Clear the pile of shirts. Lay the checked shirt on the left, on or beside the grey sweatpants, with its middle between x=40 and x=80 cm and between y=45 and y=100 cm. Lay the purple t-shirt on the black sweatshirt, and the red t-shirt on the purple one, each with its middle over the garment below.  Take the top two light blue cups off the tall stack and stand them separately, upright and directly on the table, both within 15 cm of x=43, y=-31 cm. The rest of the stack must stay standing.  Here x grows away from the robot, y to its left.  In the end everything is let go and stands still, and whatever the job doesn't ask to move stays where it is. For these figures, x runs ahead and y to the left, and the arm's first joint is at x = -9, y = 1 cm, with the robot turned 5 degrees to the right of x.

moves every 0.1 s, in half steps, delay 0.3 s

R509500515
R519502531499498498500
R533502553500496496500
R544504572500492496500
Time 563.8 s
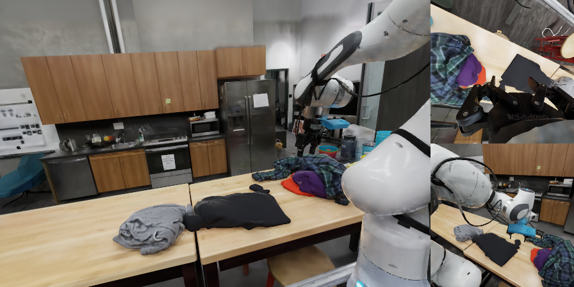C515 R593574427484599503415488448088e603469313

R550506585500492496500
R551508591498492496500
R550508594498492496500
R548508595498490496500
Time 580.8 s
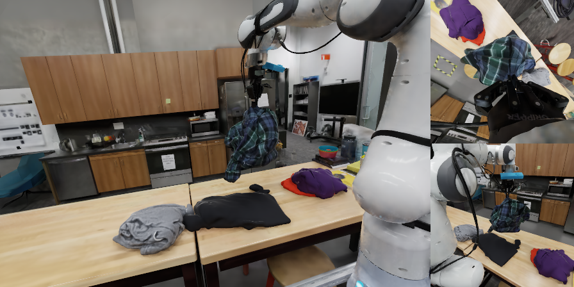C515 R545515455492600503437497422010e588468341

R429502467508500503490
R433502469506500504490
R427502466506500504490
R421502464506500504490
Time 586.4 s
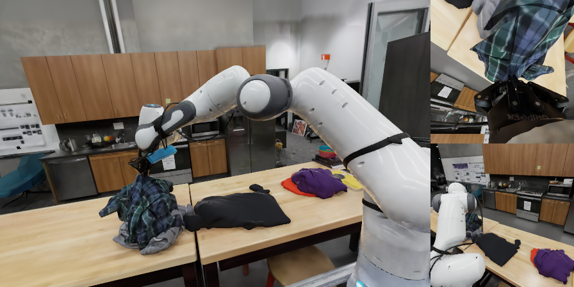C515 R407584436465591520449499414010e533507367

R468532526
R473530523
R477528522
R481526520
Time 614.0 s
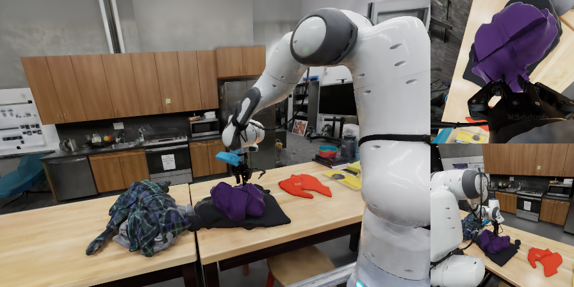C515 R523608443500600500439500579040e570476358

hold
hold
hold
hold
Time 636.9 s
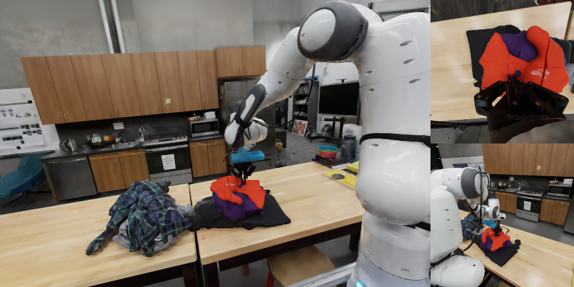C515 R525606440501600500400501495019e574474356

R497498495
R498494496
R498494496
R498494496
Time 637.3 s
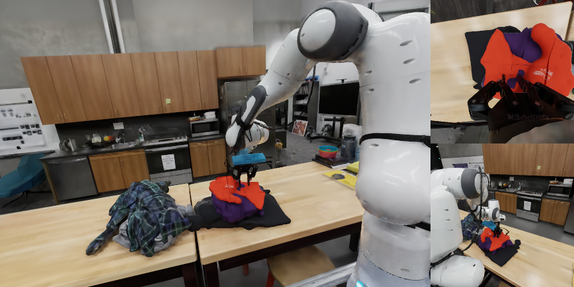C515 R526608439500600499400500497040e574474356

R499494498
R502496499
R502496499
R503498501
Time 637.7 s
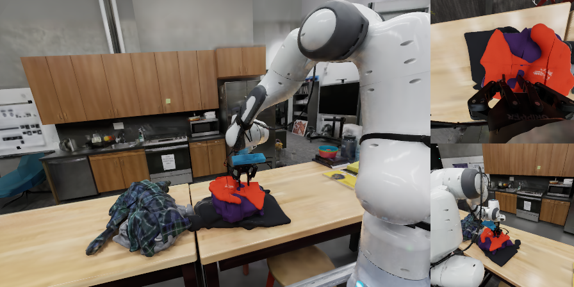C515 R525607439499600499400499497040e574474356

hold
hold
hold
hold
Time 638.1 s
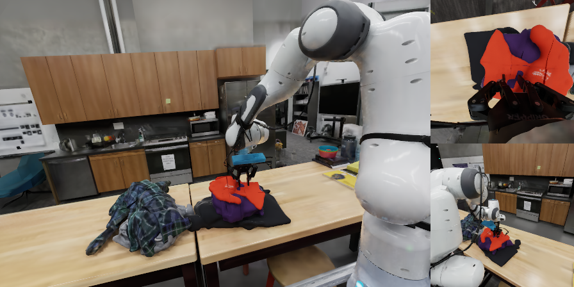C515 R525607438499600499400499496040e574474356

hold
R503480501
R503460501
R502418499
R500384500
R514358502
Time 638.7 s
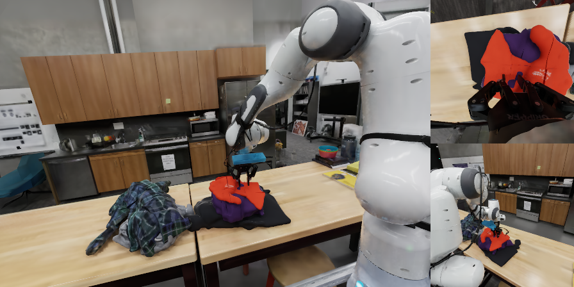C515 R525606438499600499400499496040e575473354

R528348503501502497500
R553376500503508497500
R572408502505514496500
R589444503506516493506
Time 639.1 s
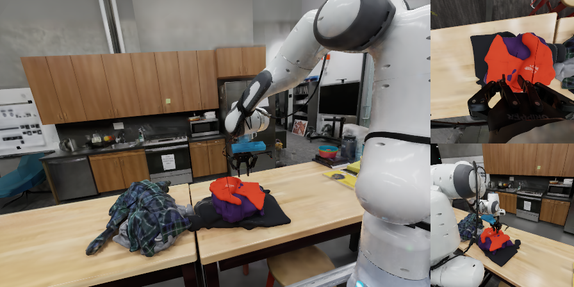C515 R526588438498600499400498496040e580470347

R599468500506518493506
R602480497506520493507
R601480495506522493500
R600478493506522493505
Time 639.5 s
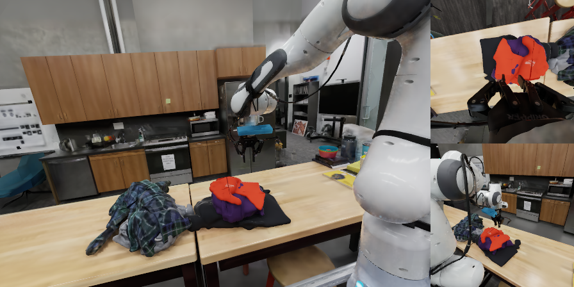C515 R534576438498600500400498501043e587468338

R599474494506522493500
R598472492506522493500
R599472494506522493500
R599472494506522493505
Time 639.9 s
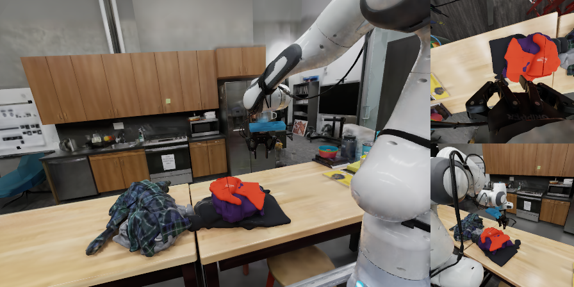C515 R550573438499600502401499510051e592467331

R599474494506522493505
R597474495506524493506
R598474497506524493500
R598474497506524493500
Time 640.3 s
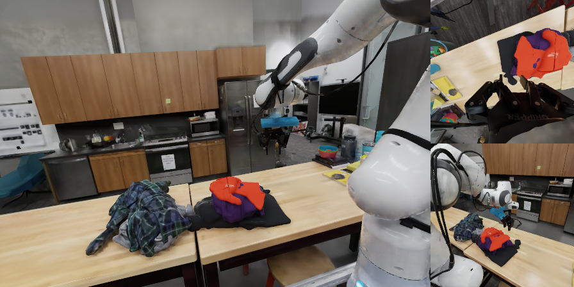C515 R564569437500600504402500518056e596467325

R598472497506522493500
R599472496506522493505
R599472496506522493505
R599474496506522493506
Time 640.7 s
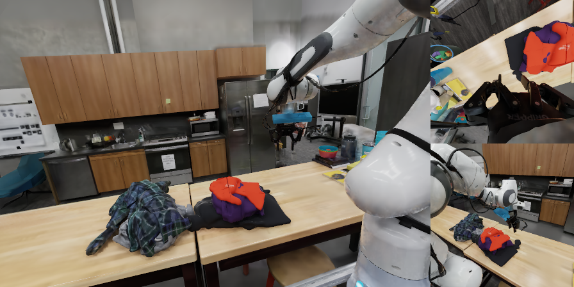C515 R578565437502600506404500528058e598468319

R598474497506522493500
R598474497506522493505
R598474499504522494500
R600474498504522494522
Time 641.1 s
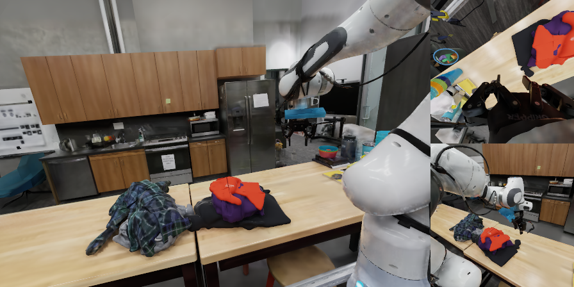C515 R592562436504600508407500536066e600469314

R601472500504522494519
R602470501504522494516
R602468501504522494507
R603466503504520494500
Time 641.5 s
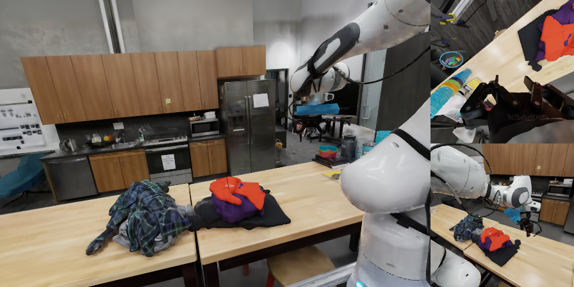C515 R605559435505599510411500545081e600469311

R605466504503520492500
R605466504503520492500
R605468504503518492500
R608468505501518493500
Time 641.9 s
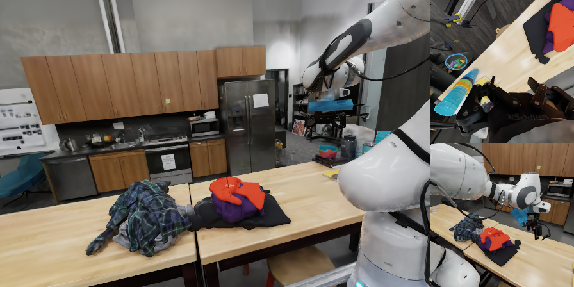C515 R618555434506599512416499554088e600470308

R608468505501518493500
R611470506500518491500
R612474508500518491500
R614478509498518492500
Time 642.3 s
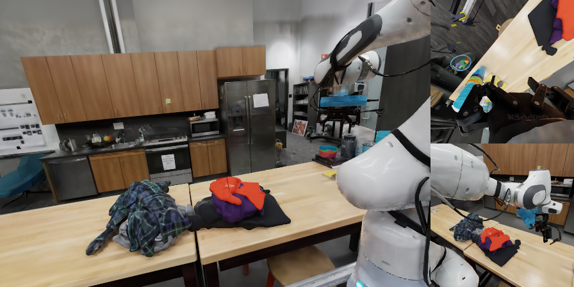C515 R631551433508599514421497561088e600470308

R615480511498520492500
R618482512498518492500
R618484512498516490500
R619486513496512491500
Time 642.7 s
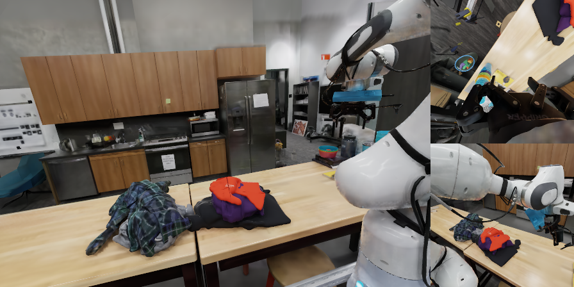C515 R645548432509598516427496568088e600470308

R619488515496508491500
R621490514497504493500
R616492517495502494500
R591494520497502495500
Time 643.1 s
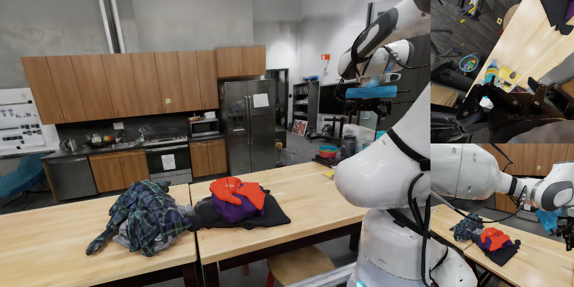C515 R657546431511598516431496572088e601469311

R580496520497502495500
R572498522497502495500
R569498521497502495500
R567498520497502495500
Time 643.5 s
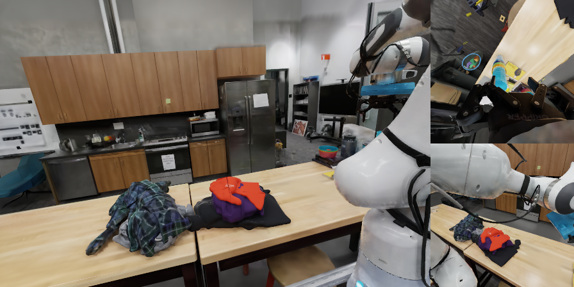C515 R671545430512598515431497572088e602469317

R556496520497502495500
R549496521497502495500
R545496521499502494500
R544498519499502494500
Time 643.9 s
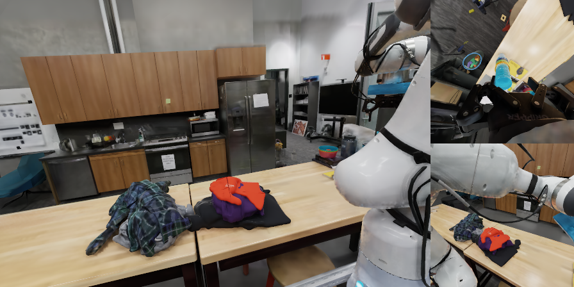C515 R677545430512598515431497572088e603468320

R546498518499502494500
R548498518499502494500
R546496518499502494500
R540496519499502494500
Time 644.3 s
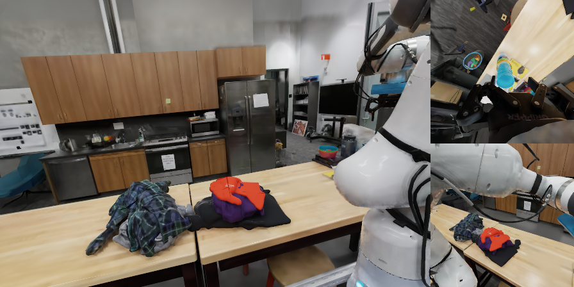C515 R680545430511598515431497572088e603468323

R533496520499502494500
R529498520499502494500
R527498521499502494500
R522498519497502495500
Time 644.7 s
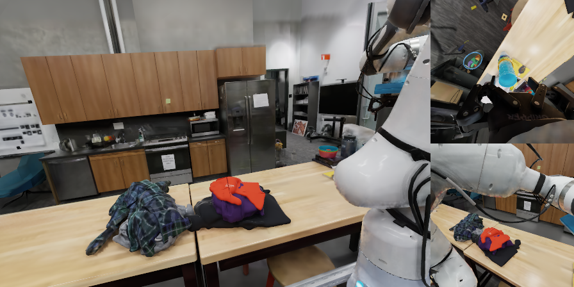C515 R682545430511598515431497572088e604468324

R515500513
R507500510
R500500504
hold
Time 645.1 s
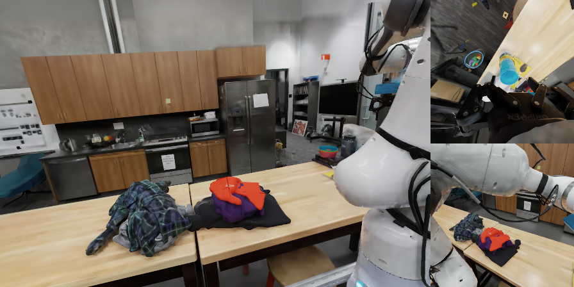C515 R685544432514598514431499573088e604468327

R495498498
R497498497
R497498497
R495498498
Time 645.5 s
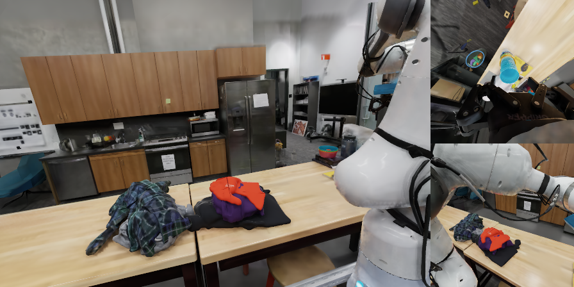C515 R686545433515598513431500573088e604468329

R495498498
R495498498
R495498498
R494498496
R496500495
R496502495
R496504495
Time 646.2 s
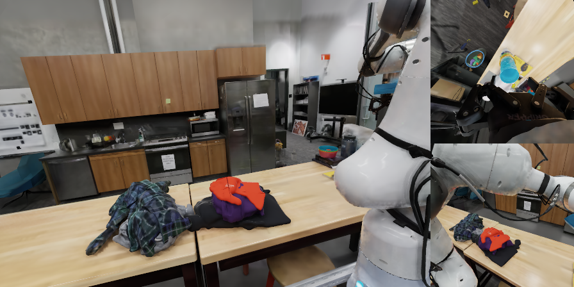C515 R686544433515598514431500573088e604468329

R497504497
R497504497
R497520497
R495534498
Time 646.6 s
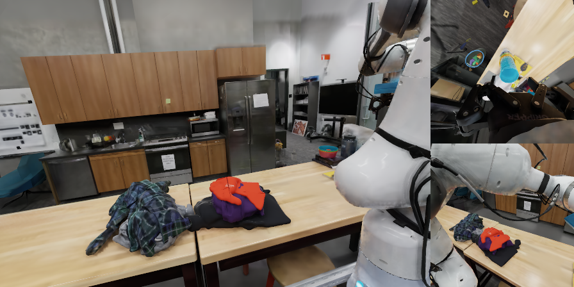C515 R686544433514598514431500573088e604468328

R496554500
R498568501
R501576502
R504578505
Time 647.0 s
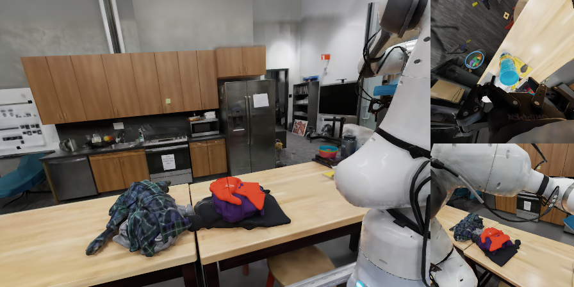C515 R684548432513598513431500572088e604468328

R508558507
R519544518
R528532527
R530520526
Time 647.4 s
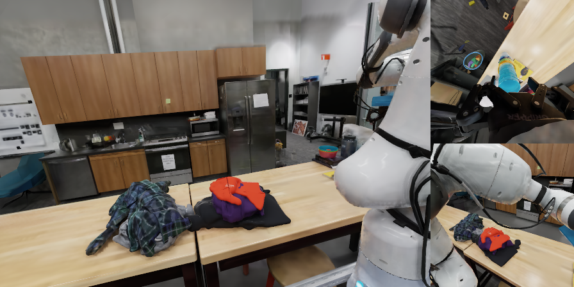C515 R682558431513598514431499572088e604468329

R537514527
R540506530
R543500531
R541500527499500494500
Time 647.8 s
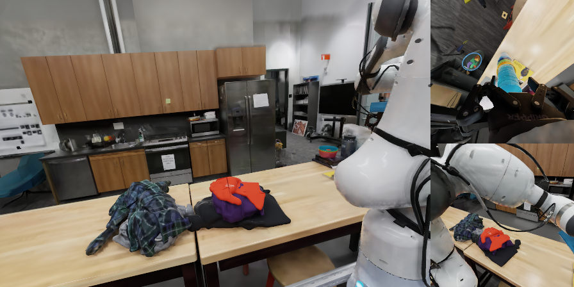C515 R683562433512598514432498573088e604468332

R539500526499500494500
R539502526497498495500
R537502527497498495500
R539502526497498495500
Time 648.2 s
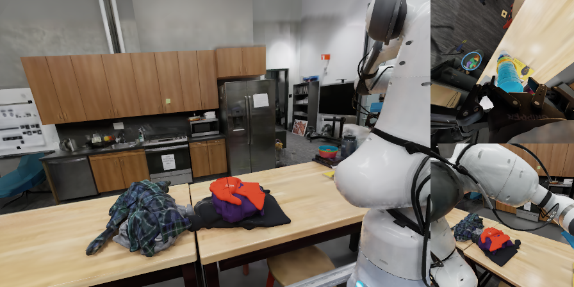C515 R686562435512598515432497573088e604469336

R532502522497498495500
R529502520497498495500
R525500515497498495500
R524500513
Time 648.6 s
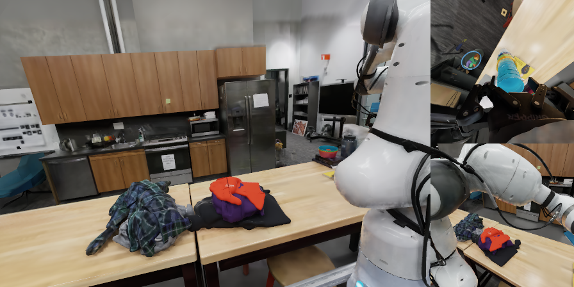C515 R688562437512598515432497573088e604469339

R523500511
R521500512498498496460
R518502509498500496460
R512502508498500496460
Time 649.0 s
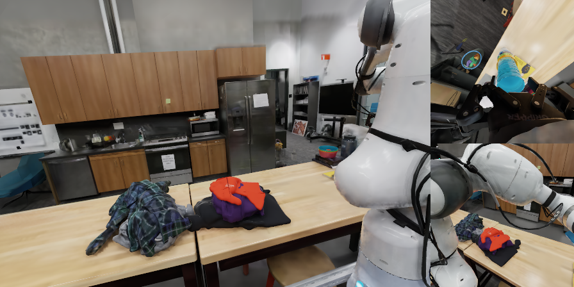C515 R688562438513598515432498573088e604469341

R509502505499500498460
R504504500499500498460
R501504497500500500460
R500504496500500500460
